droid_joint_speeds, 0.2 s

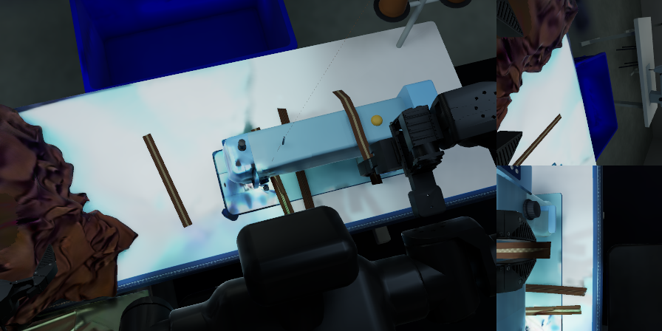R joints -21 -103 11 -144 -3 -37 82, 244 -257 234, 13 -1 -99, 0 100 -1, 22. L joints 36 24 82 -146 26 65 -73, 267 457 260, 77 -29 -57, -35 -94 0, 108. Camera -2 78 1252, 30 -8 -95, -25 -97 0

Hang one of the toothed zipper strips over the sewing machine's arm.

[0.00, 0.01, 0.04, 0.00, 0.06, 0.01, -0.03, 1.00, 0.00, 0.00, 0.00, 0.00, 0.00, 0.00, 0.00, 0.00]
